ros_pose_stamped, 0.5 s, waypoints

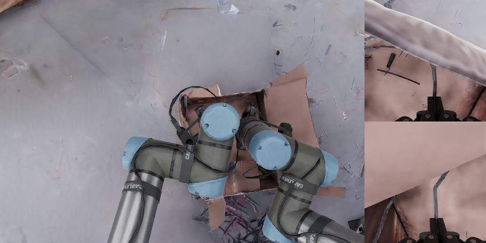R 450 -78 80, 20 3 -98, -86 49 -16, 4. L 463 19 93, -2 11 -99, 95 32 2, 4. Camera 464 15 1062, 4 8 -100, -27 -96 -8
right_pose: {position: {x: 0.4503, y: -0.0778, z: 0.0798}, orientation: {x: -0.505, y: 0.857, z: -0.038, w: 0.096}}
right_gripper: {position: 0.0039}
left_pose: {position: {x: 0.4634, y: 0.0187, z: 0.0932}, orientation: {x: -0.580, y: -0.813, z: -0.041, w: 0.040}}
left_gripper: {position: 0.0037}

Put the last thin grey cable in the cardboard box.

right_pose: {position: {x: 0.4483, y: -0.0735, z: 0.0574}, orientation: {x: -0.536, y: 0.840, z: -0.038, w: 0.076}}
right_gripper: {position: 0.0000}
left_pose: {position: {x: 0.4607, y: 0.0225, z: 0.0728}, orientation: {x: -0.606, y: -0.791, z: -0.035, w: 0.078}}
left_gripper: {position: 0.0000}
